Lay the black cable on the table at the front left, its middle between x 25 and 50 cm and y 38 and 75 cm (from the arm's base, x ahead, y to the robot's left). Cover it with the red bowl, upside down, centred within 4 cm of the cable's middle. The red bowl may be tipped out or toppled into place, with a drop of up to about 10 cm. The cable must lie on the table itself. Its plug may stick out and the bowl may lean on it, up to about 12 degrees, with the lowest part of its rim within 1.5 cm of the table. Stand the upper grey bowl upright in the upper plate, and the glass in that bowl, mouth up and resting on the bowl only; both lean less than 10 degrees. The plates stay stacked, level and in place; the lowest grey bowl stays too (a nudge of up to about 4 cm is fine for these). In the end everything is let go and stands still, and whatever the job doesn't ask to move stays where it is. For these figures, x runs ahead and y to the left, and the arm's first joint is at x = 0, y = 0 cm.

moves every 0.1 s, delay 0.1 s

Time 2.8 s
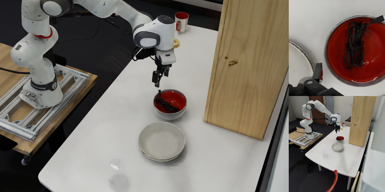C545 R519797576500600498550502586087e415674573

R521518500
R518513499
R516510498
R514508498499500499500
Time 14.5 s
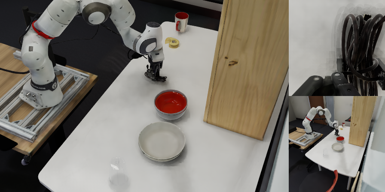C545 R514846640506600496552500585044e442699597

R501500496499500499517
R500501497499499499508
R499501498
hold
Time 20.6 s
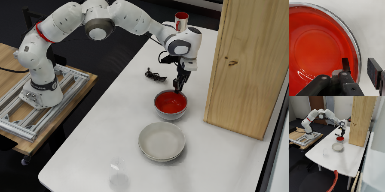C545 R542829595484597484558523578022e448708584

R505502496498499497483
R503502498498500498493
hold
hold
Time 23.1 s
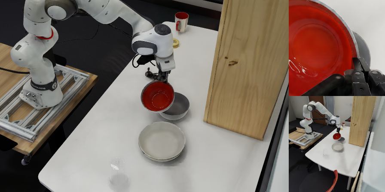C545 R522803587509598517552480583003e417676572

R457486491508496494498
R456487489507496494498
R456487490507496493498
R453488490509496492498
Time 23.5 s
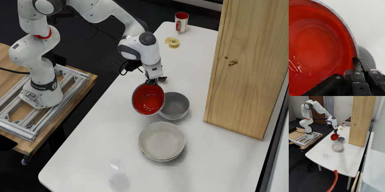C545 R510804583513595528549469582003e408671572

R461488491507496493498
R460488490507496493498
R459487492508496493498
R456487493510495492498
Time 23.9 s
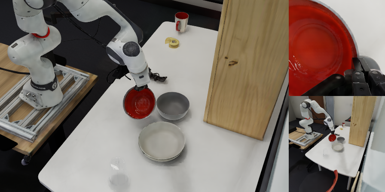C545 R498805578518592535546460580003e401668575

R464486495509496493498
R464487493511496492498
R464488492514496491498
R467488493515496490498
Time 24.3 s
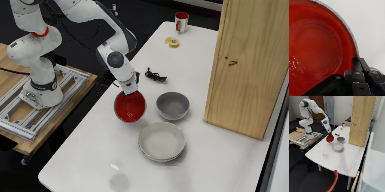C545 R485806574521587544542451577003e395666578

R469492490518497488498
R474494489521498486498
R484492493518499487498
R491493493519499486498
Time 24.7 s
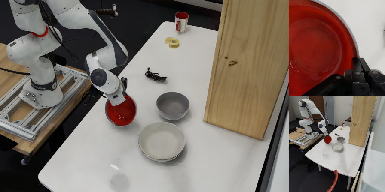C545 R473808569526578557537438569003e393666575

R496492494521499486498
R502491497518499488498
R507488494519500487498
R511485492521500485498
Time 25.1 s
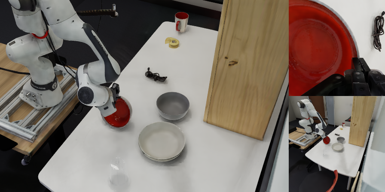C545 R466809566531567568532426559003e395668567

R514485494517500487498
R513485492518500487498
R513485492519499487498
R512485494517499488498
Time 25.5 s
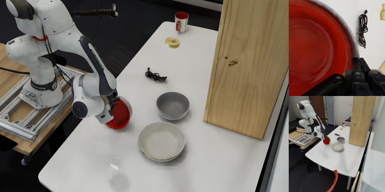C545 R466809564537554576527416547003e397671558

R511485494518499487498
R511484495520499486498
R510483496522499484498
R510484495523499484498
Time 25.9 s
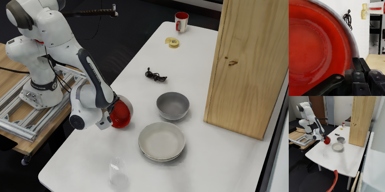C545 R466808563540540582521408534003e399676548

R509486493523499484498
R509487491523499484498
R509488490519500486498
R509489490516500487498
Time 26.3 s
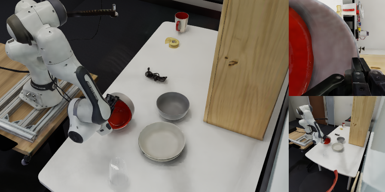C545 R465807563543520588512402516003e401683537

R509489492511500490498
R508489493507499491498
R508488495504499493498
R507488495503499493498
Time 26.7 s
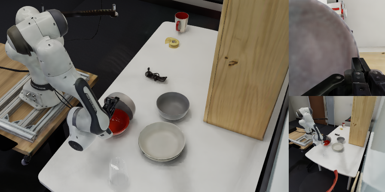C545 R466807562544510589508401507003e401689530

R507488496503500494498
R507488496503500494498
R506490496502500495498
R505492497502500496498
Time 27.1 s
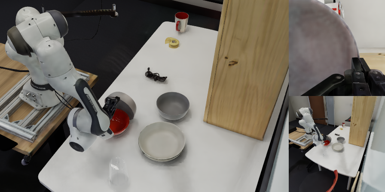C545 R467806561544508590505400506003e401690530

R503495498
R502497500
hold
hold
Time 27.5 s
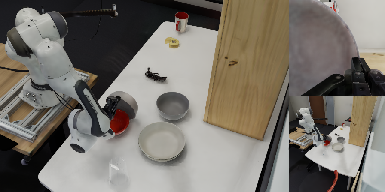C545 R468804560544505590502400504003e401691529

hold
hold
R506498513495500503498
R513496526491500505498
R518490536486500508498
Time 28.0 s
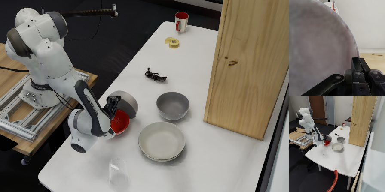C545 R468804561544505590502400504003e401690530

R519483543481501510498
R516480541480501511498
R513471536476501514498
R511465531473502516498
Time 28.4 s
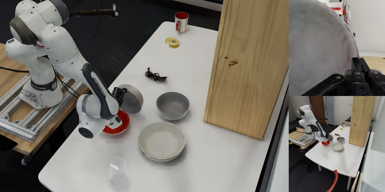C545 R476800572542517589506401516003e402681541

R514467517470503517498
R517472507468503517498
R521481493468504516498
R525489484469504515498
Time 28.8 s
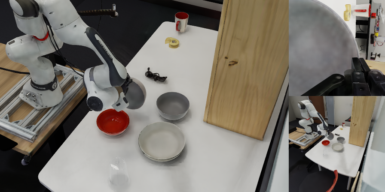C545 R482792578537543582518410539003e397669564

R527497477470504515498
R531501472470504514498
R535505468472503513498
R537508466474503512498
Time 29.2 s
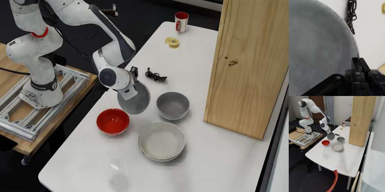C545 R490791573529570565530429564003e394666575

R531507472480503509498
R534511471482504508498
R536515469482503508498
R534514471484503507498
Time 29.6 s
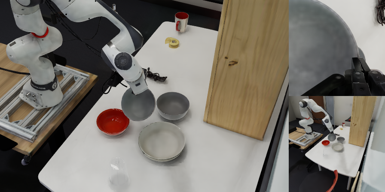C545 R497793564521586547536448578003e396667574

R538515471483503507498
R540515470482503508498
R537513473484503507498
R539514472483503506498
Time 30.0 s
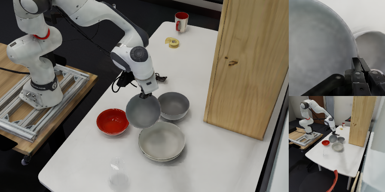C545 R505797556512594531540467586003e403670568

R541516470482503507498
R537515473484503506498
R538521477484503506498
R536528479483502507498
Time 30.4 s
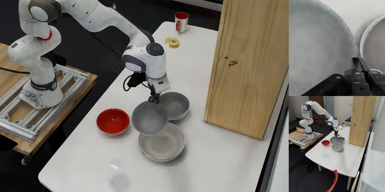C545 R513801548505599514542485590003e412675563

R532529482484502507498
R530535486484502507498
R528539488485502507498
R527540488485502507498
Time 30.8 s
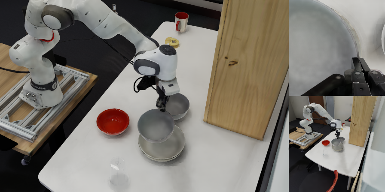C545 R520811542498600498543503590003e422682561

R524543491487501506498
R522545492489501505498
R517533495492501503498
R514524496495501501498
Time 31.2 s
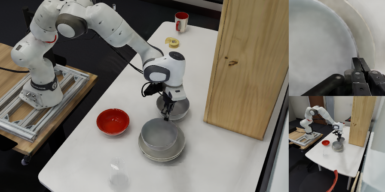C545 R524824540492599487543516589003e432691561

R511516498496501500498
R510507498497501499498
R509502500497501499498
R509499501497500498524
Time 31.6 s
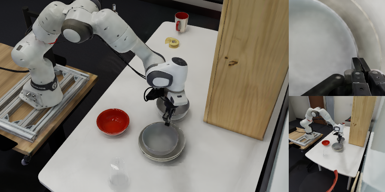C545 R525830539490598485543518589003e436696561

R508497502497500498524
R508497502498500498523
R507498503498500499513
R506498503
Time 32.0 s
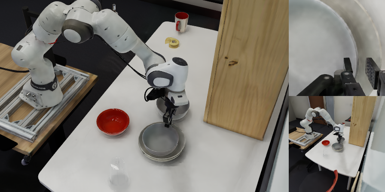C545 R526830539491598484543518588025e437696561

R504499502
R502500501
hold
hold
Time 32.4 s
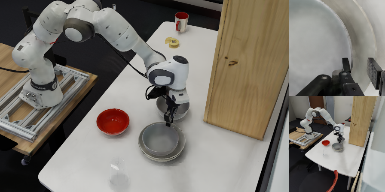C545 R527829540491598483543519588027e437696562

hold
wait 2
R500492502
R501483504499500500500
R490472510497500501519
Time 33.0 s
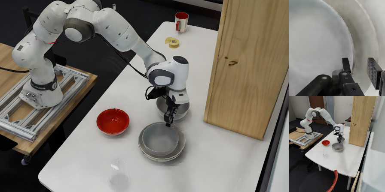C545 R528829539491598482543520588027e437696563

R478462517496500502519
R462465522495500504517
R449471525495500504507
R440479525495500505500
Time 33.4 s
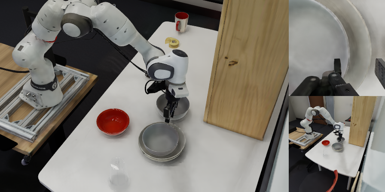C545 R526823542491598480543522588046e434692565

R448485518496500504500
R447488517496500503500
R447489517496500502500
R444489519495500502500
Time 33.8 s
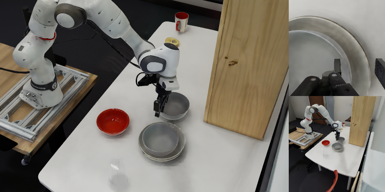C545 R514820548487596476542527586046e428684569

R452489517496500501500
R452490519496500501500
R451490520496500500500
R447492522496500500500
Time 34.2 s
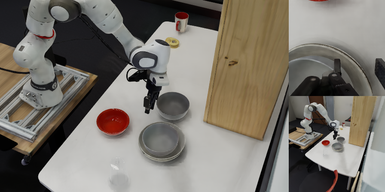C545 R502820552485595472542532585046e422679572

R455492518497500500500
R455495521497499500500
R456499523496499500500
R453503527496499501500
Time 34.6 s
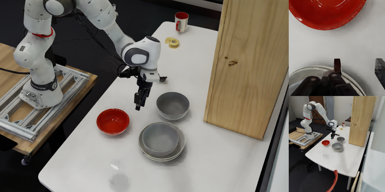C545 R491820558484594469541535584046e417675576

R460502523497500501500
R464502523497500500500
R468502520497500500500
R470503519497499500500
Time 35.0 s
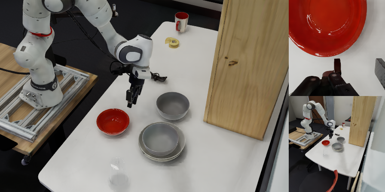C545 R481823564482592466541538583046e415674578

R472502518
R476501515
R480499511498500499500
R483497508
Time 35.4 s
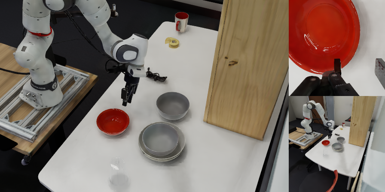C545 R475826569481591464540541582046e415673580

R485497507
R486497507
R486497507
R485497508499499499500
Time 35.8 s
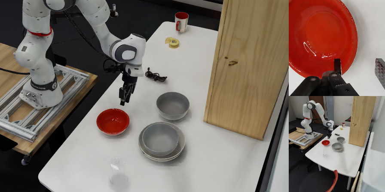C545 R473827571481591463540541582046e415673581

R486496507
R488495505
R491494503
R492494502
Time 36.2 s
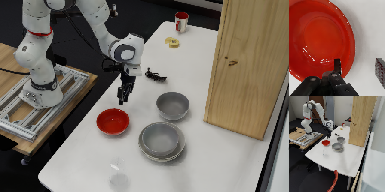C545 R471828573480591463540542581046e414673581

R493493501
R493494501
R495495501
R497497500
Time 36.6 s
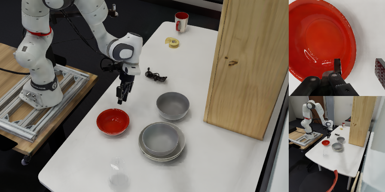C545 R469827573481591463540542582046e413672582

hold
hold
R501502499
R502502499
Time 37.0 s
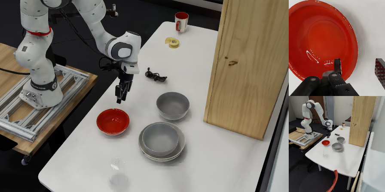C545 R468826573482591462540542581046e411671582

R501502499
R501502500
R501502500
R501502501
R501502501
R501502501
R501502500
R501502500
R501502500
R502502500
R502501500
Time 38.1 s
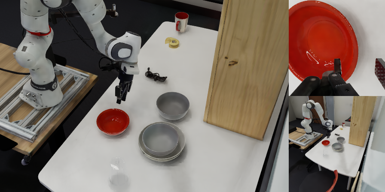C545 R468826573482591463540542582046e411672582

R502500500
hold
hold
hold
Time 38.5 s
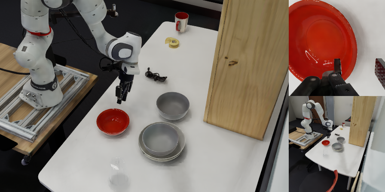C545 R469826573482591463540542582046e412672582

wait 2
R498507497
R497513495
R494527491
R493538487
R493534489
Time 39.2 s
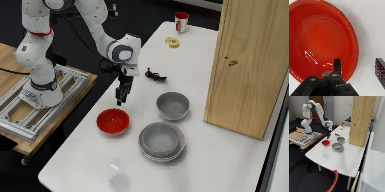C545 R468829572482591462539542582046e414673581

R494531490
R497526492
R500517495
R501510497
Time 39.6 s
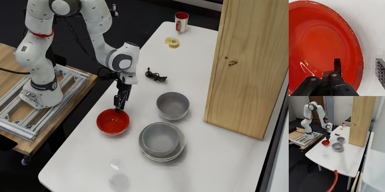C545 R466838569481591463539542582046e421677578

R502504498499501499460
R502501499499501499460
R502500498499501499460
R501500499499501499467
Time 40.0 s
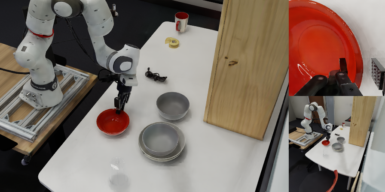C545 R466840568481591463539542582028e423679578

R500500500499501500477
R500500501499500500487
R499500501500500500495
R499501501500500500495
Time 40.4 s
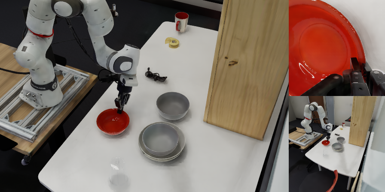C545 R466840568482591462540542581006e423679578

R499501501500500500495
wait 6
R500486502505501498495
R500471503509501496495
R506452511516502492495
R511435517520502489495
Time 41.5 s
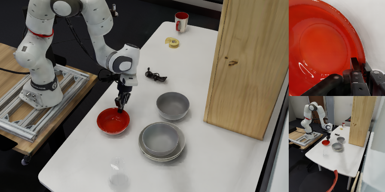C545 R467839569483593466542538582006e420677578

R520428528521501487495
R526427535521500486495
R529432543520500485495
R531437547521500485495
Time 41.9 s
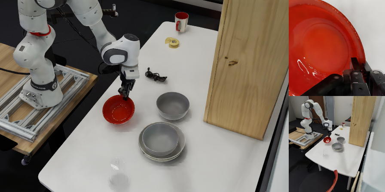C545 R475823580492599490549512586006e407670580

R528448542519500486495
R526457536517500487495
R522466530514500488495
R523471532515500487495
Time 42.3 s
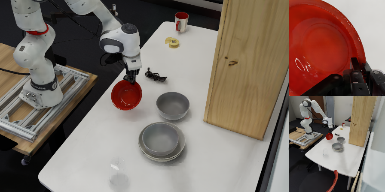C545 R484811594505599511551488585006e398666585

R526474535517500486495
R523477530515499488495
R525477531515500487495
R528477534516500485495
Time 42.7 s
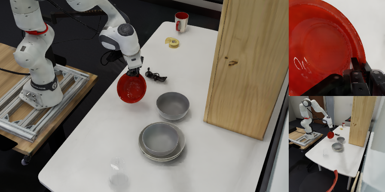C545 R490807604515595526551470580006e396666586

R526480530514500487495
R529481533515500486495
R532481535517501485495
R530483531515501486495
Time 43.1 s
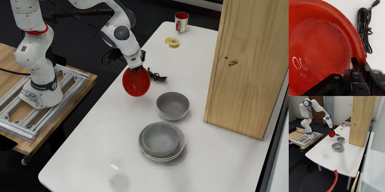C545 R495803613526588540549452573006e397666587

R532482533516500486495
R534481537518500485495
R531480534516500486495
R533479536517501485495
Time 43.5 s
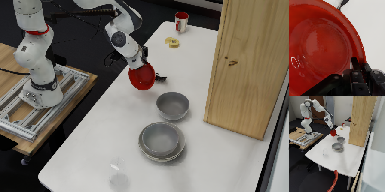C545 R501801622536578552545437564006e401668587

R535477538518501484495
R532478534516501485495
R535478535518501484495
R537477537519502483495
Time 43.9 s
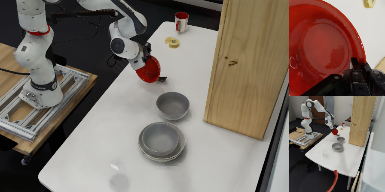C545 R506799633544565563539424552006e406669586

R533478530516502485495
R532482526518502483495
R532485524520503481495
R531491519522503479495
